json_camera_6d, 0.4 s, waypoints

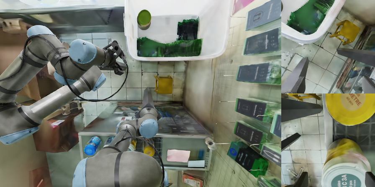R -44 502 913, -13 -31 94, -4 95 31, 88. L -126 -177 665, 25 -12 96, 50 87 -2, 88. Camera 1257, -6 20 -98
{"right": {"position": [-0.044, 0.502, 0.913], "rotation": [0.991, -0.005, 0.131, -0.036, 0.949, 0.312], "gripper": 0.088}, "left": {"position": [-0.126, -0.177, 0.665], "rotation": [0.831, -0.483, -0.277, 0.498, 0.867, -0.019], "gripper": 0.088}}

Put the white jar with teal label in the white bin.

{"right": {"position": [-0.044, 0.502, 0.913], "rotation": [0.991, -0.006, 0.130, -0.035, 0.949, 0.313], "gripper": 0.088}, "left": {"position": [-0.208, -0.113, 0.785], "rotation": [0.902, -0.416, -0.118, 0.424, 0.904, 0.055], "gripper": 0.088}}
